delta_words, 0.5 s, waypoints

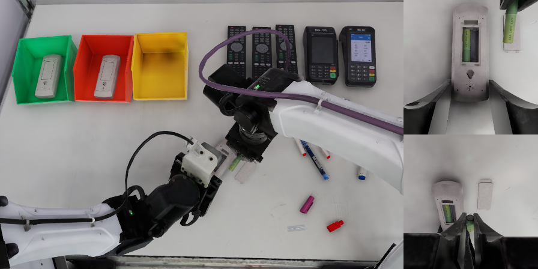R 64 633 250, 9 97 23, 79 7 -61, 9. L -24 684 202, 49 56 67, 80 0 -60, 49. Camera 703, -3 91 42, 100 4 0

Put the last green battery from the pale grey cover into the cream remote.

R left 30 down 5 away 18 tipaway 1 tipright 1 close 7 L left 1 down 2 near 1 tipleft 1 close 18
